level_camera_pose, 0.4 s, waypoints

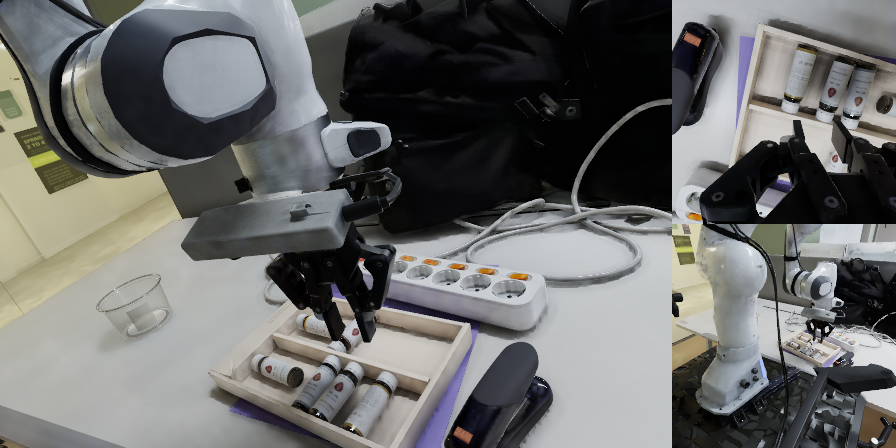R -64 260 359, 0 100 0, -92 0 40, 33. Camera 351, -11 37 92, 95 30 0
R484565340500600500408500540033

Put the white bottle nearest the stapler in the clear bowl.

R487563334500600500421500561032
